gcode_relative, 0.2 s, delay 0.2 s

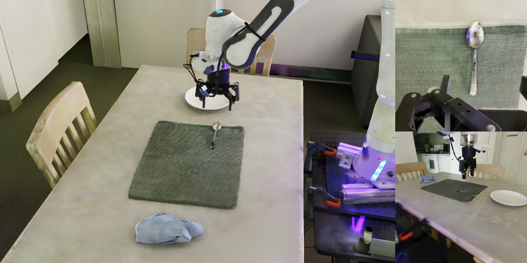R 533 -123 117, 0 -1 -100, -100 -2 0, 88. Camera 349 1113 892, 16 -80 -57, -98 -21 1

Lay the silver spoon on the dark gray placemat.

G91 G1 X0.0 Y0.0 Z-0.4 A0.0 B0.0 C0.0 S87.7
